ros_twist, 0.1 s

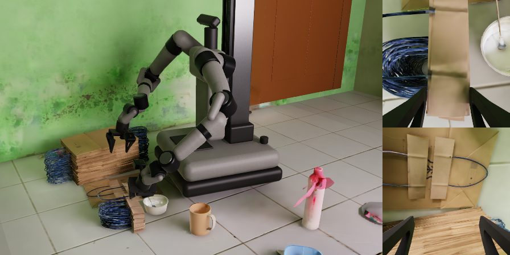R 463 -16 196, 20 3 -98, 96 19 21, 71. L 459 302 131, 17 -55 -82, -98 -5 -17, 47. Base. Camera 744 1681 921, -33 -88 -34, -94 35 0

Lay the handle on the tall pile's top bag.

right_twist: {linear: {x: 0.021, y: -0.003, z: 0.005}, angular: {x: 0.01, y: -0.02, z: 0.07}}
right_gripper: {position: 0.072}
left_twist: {linear: {x: 0.007, y: -0.005, z: -0.002}, angular: {x: 0.11, y: 0.06, z: 0.24}}
left_gripper: {position: 0.042}
cmd_vel: {linear: {x: 0.000, y: 0.000}, angular: {z: -0.02}}
